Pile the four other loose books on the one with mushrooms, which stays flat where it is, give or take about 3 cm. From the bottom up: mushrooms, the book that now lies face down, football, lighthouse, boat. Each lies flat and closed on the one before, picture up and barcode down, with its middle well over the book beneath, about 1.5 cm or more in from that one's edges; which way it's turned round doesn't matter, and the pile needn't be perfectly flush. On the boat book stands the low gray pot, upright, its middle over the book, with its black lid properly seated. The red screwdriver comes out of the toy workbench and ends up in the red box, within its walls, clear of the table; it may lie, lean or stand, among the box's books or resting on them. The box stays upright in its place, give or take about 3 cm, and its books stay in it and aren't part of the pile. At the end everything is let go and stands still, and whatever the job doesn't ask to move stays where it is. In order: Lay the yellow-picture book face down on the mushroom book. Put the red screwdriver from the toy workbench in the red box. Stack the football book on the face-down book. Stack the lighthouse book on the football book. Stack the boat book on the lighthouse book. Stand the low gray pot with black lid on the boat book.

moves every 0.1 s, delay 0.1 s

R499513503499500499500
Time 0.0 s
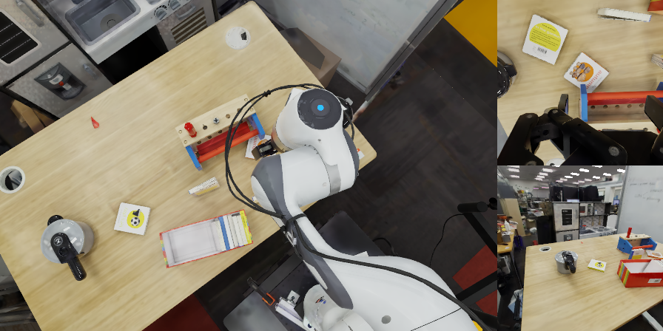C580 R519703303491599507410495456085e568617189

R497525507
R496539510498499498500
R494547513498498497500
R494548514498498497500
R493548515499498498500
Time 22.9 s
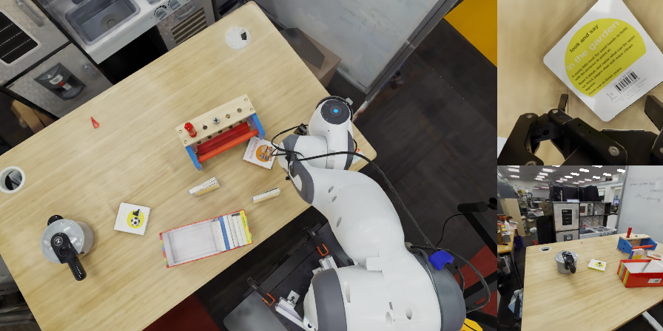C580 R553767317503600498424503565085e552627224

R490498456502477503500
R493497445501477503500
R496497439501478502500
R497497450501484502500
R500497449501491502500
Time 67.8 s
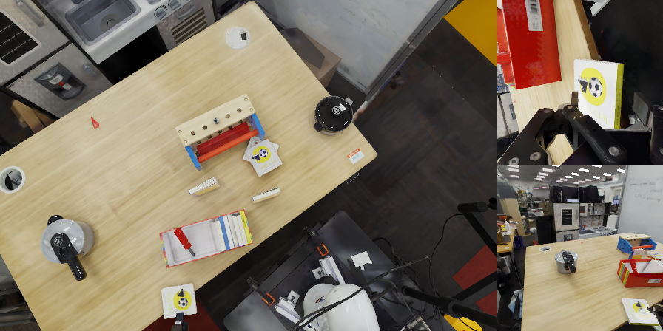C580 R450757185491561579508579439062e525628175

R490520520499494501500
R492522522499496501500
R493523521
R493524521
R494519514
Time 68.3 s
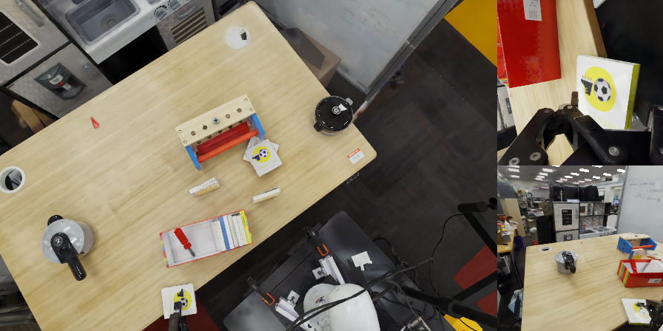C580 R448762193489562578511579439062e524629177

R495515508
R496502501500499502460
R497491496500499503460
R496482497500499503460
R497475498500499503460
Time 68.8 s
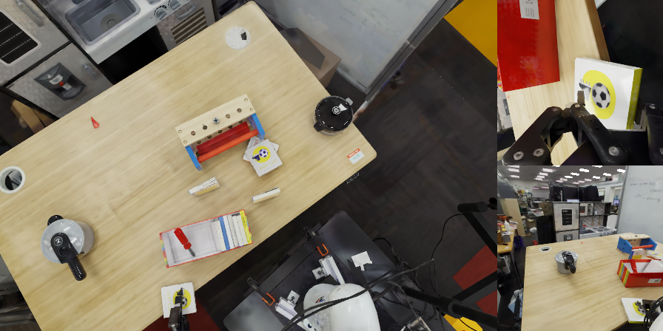C580 R448763194488562578511579439040e524629178

R498470500500499502460
R501468503501499501470
R502465502500499500478
R505467498498498499486
R505464498499499499488
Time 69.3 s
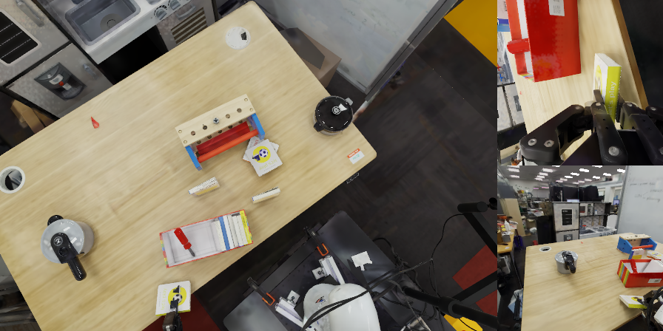C580 R446751195488561578510579440013e531625179

R505459500500499500488
R505468502500499500488
R505480502
R505491503
R505498503
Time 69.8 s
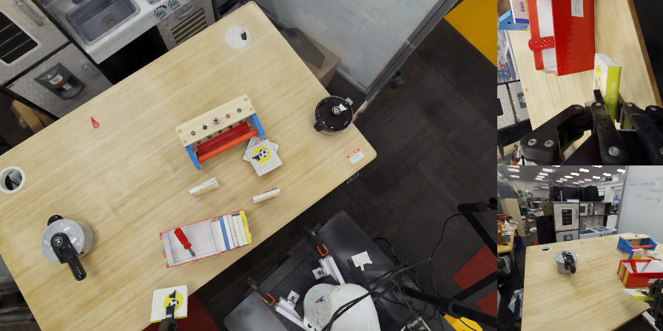C580 R446740194487562577510578439013e538622179

R504500502
R503500502
R502499501
hold
R500498500
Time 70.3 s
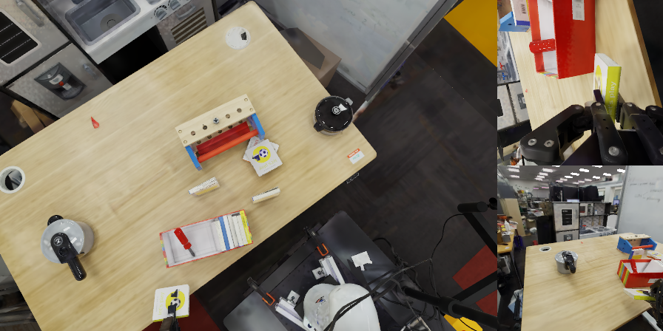C580 R447741195487562577511578439013e539621180

hold
hold
hold
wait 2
R504488507498504501490
R508475514496507502490
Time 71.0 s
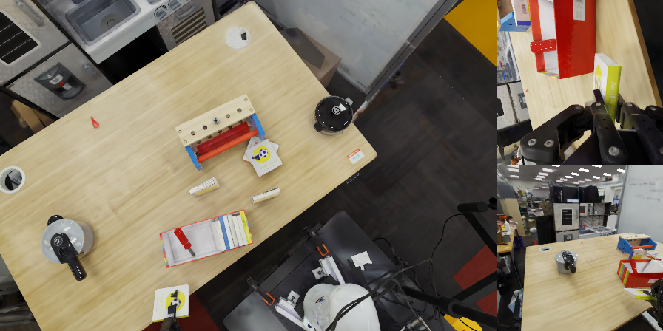C580 R447740195487562578510579439013e542621180

R514457524493513503490
R519443530491516504490
R524438537489518504490
R528439541488520504490
R529453542489518504490
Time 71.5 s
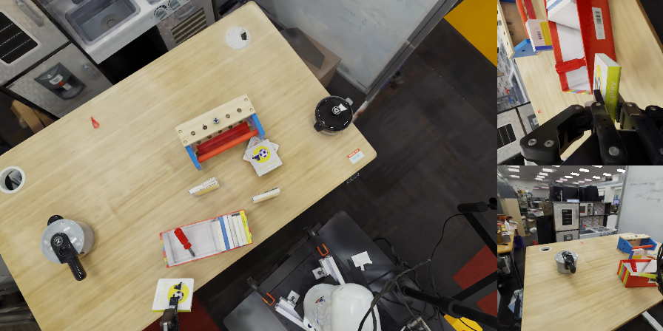C580 R454722206500569573494573431013e554618183

R527467540491517503490
R526479537492516502490
R518490525494511501490
R518496526495511501490
R519499529495511501490
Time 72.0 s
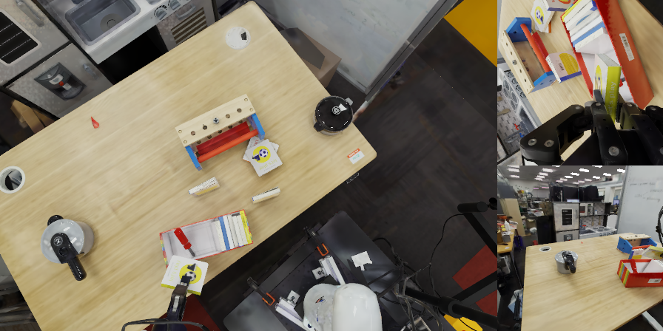C580 R462711220511575566478566428013e567617185

R523499535494513501490
R517499528495510501490
R518499529495511501490
R519501530495511501490
R522502535495513500490
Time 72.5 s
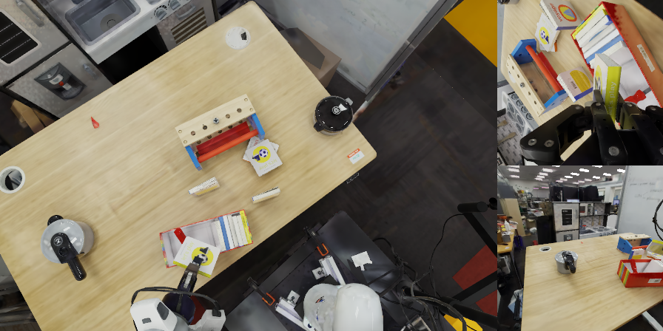C580 R470710232519577560467563430013e570617186

R517502528496510500490
R517502529496511500490
R518502531496511500490
R521501536496513500490
R516501529496510500490
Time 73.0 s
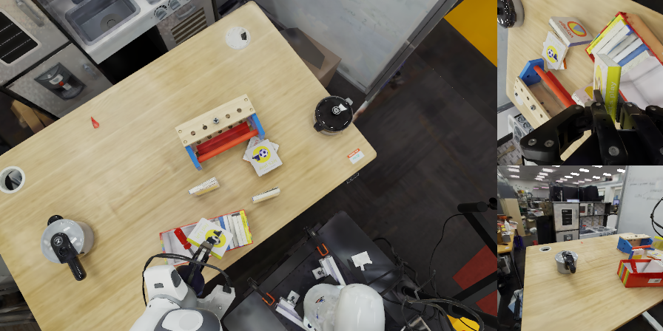C580 R478711245528579554458561433013e571617187

R516500530497511500490
R515499532497512500490
R517499537497514500490
R511499530498511500490
R511499532498512499490
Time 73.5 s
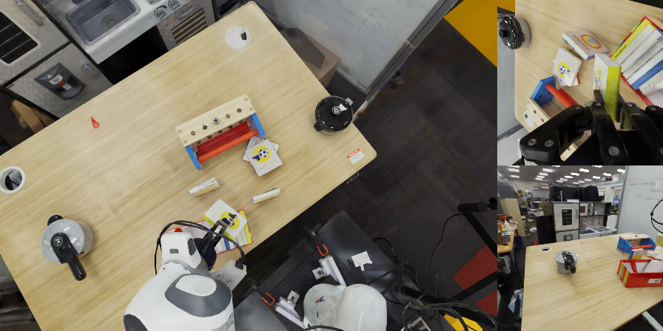C580 R487711257535580548448559438013e571617188

R512500535498512498490
R514501540498514497490
R509502534498512498490
R509503536499512497490
R510503538499513497490
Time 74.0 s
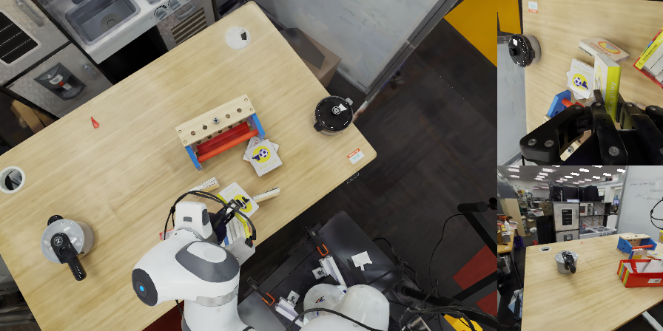C580 R495711268542581542441559445013e568617190

R514504543499515497490
R509503535500512497490
R509508536500513497490
R510511537500514496490
R513515542501516496490
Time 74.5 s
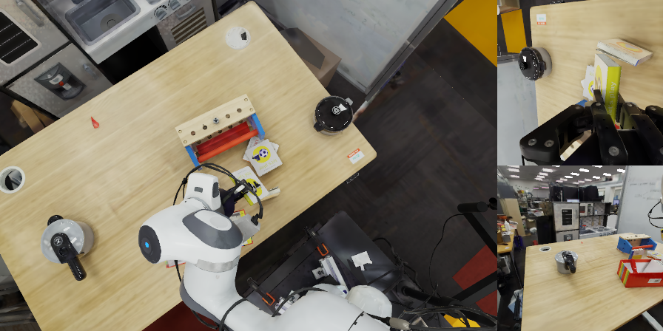C580 R502712280549579535436561453013e562617193

R508513535501514497490
R508519534502514496490
R506524534503515496490
R508530536503517495490
R504525531503514496490
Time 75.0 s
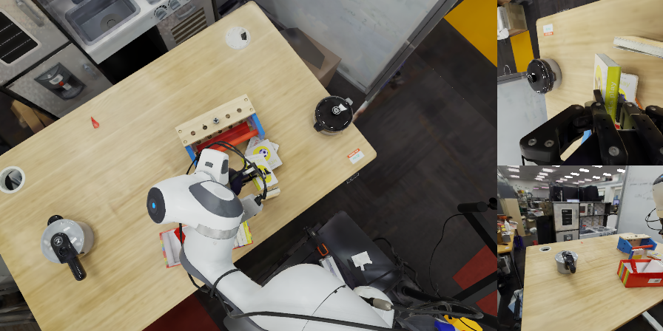C580 R509718290558577527432564463013e553619199

R504529531504514496490
R503533532504514496490
R504538533505515496490
R501532529504512497490
R500535529505511497490
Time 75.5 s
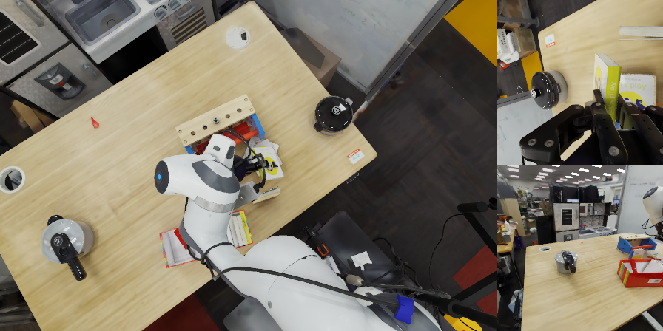C580 R514728298566573519432568474013e542623206

R498537529505510497490
R495540527505508498490
R492542525504506499490
R491539521504504499490
R491536518503504500490
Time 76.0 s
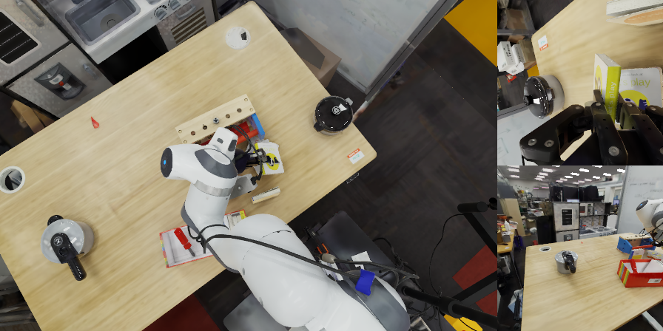C580 R515741303569571516432570480013e533628213

R492525515503503500490
R493515513503503500490
R493508512504502501490
R493505511504502501490
R494504510503502501490
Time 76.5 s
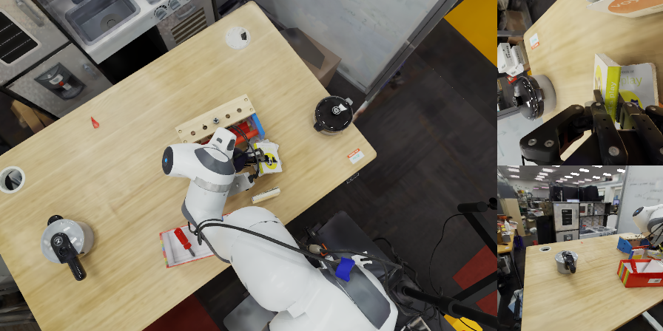C580 R514746304569570515432571481013e529631216

R495505509503502501490
R499511509503502500540
R504517507502501500540
R502517504501501500540
R499516501500500499535
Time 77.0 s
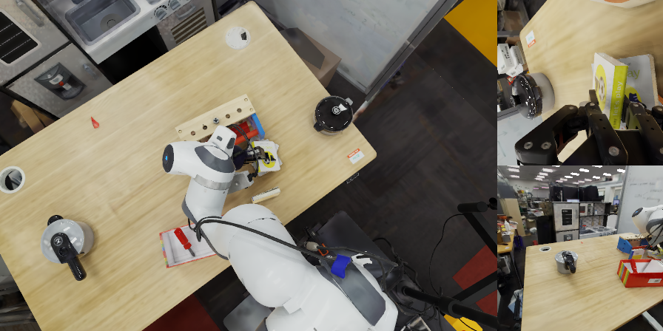C580 R514749307569571516431571484033e527633217

R491510498500500500526
R484505497500500500517
R479498495500500500508
R476493494
R481479493
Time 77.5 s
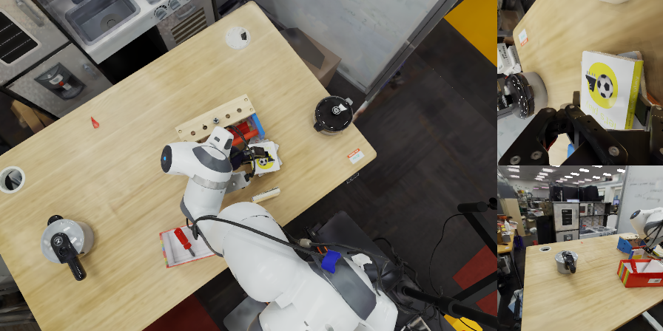C580 R509751307568572516430570483059e525634218

R486466493
R490457493
R493452492
R496463491
R499476490
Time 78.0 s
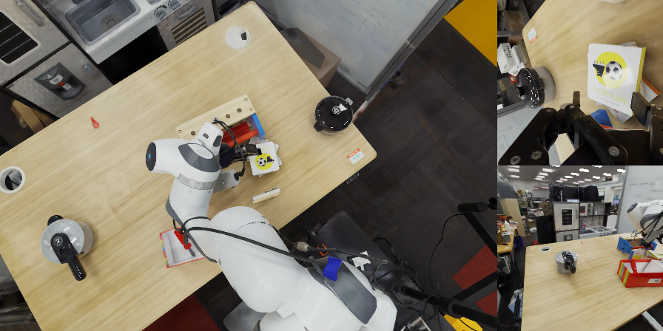C580 R505739307569571517431571486059e526633216

R501489490497499499500
R502496490497499498500
R502498491497499498500
R502498491497499498500
R501498492
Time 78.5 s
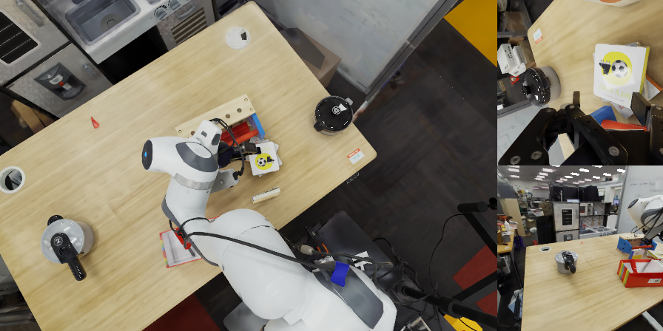C580 R505736306569571516431571485059e527632215

R501498494
R501498497
R501498498
R502499499
hold
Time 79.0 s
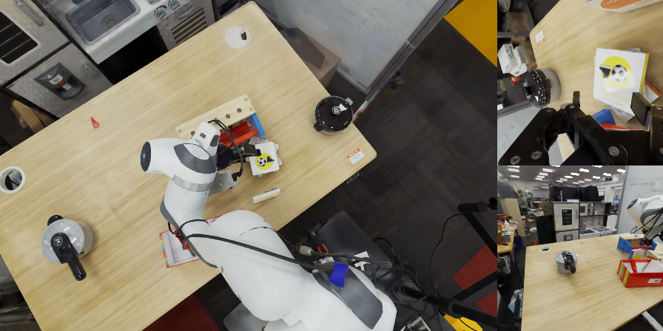C580 R505736305570570516432571484059e527632215

hold
hold
hold
hold
hold
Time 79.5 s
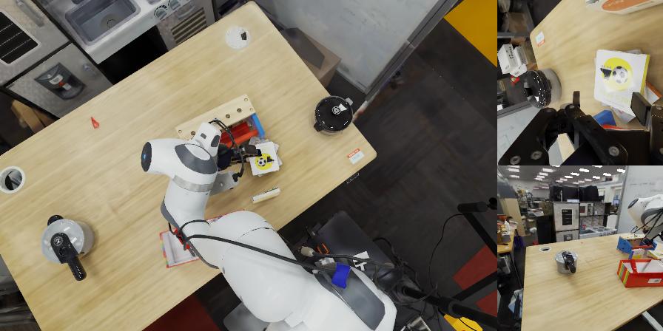C580 R505736304569570515431571484059e528631214

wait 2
R495498499503503504500
R491496497505507507500
R485493493508512511500
R481490492510515514500
R478489490511517516500
R477488490512519516500
R476490489512520516500
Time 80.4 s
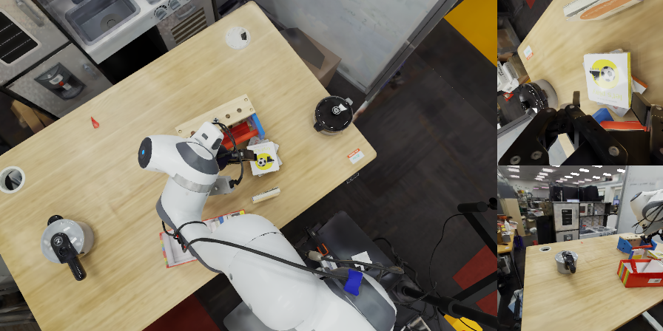C580 R499732301560579511420560503059e531629212

R476492488512520516500
R476494487511520516500
R476496486510521516500
R476498485509522516500
R476499485509522516500
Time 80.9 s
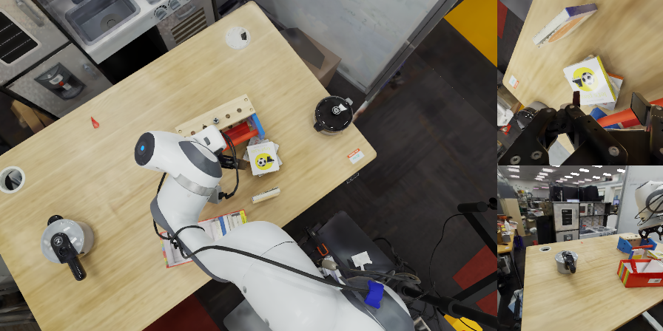C580 R491729297545589508414541530059e536626209

R476500485508522515500
R475501485507523515500
R475502484506523515500
R474503485506524515500
R475503485505524514500
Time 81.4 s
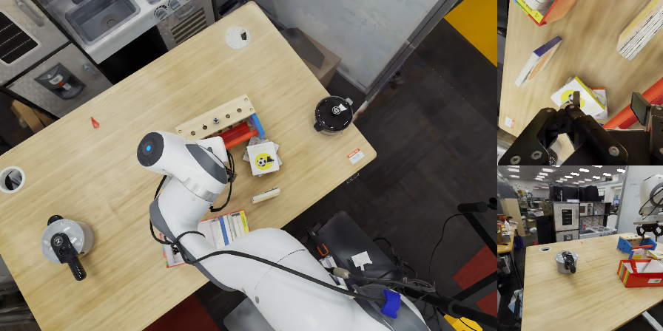C580 R482728292529596505420522556059e540623207

R475503484504524514500
R475502484503524514500
R476502485502523513500
R482501489501518510500
R484502490501516509500
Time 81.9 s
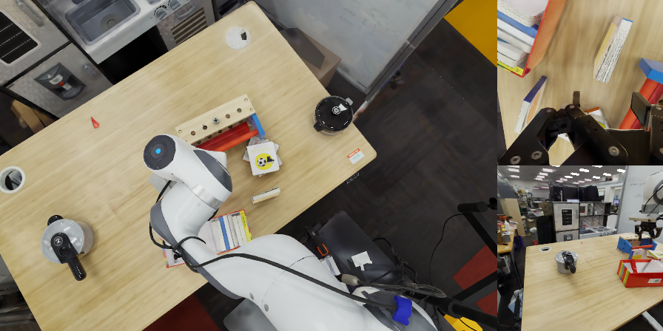C580 R474729287514599501436508576059e543622205

R485502492501515508500
R485502492501514507500
R486502492500512506500
R490502494500509505500
R490502495501509504500
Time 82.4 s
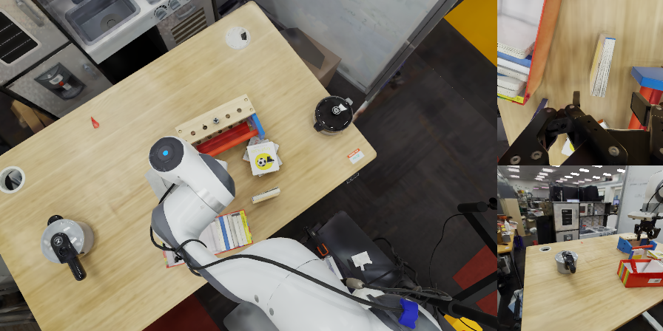C580 R469729284506600500446504584059e545621204

R490502495501509505500
R489502494501510505500
R490502494500509505500
R492501496500506503500
R494501497500504502500
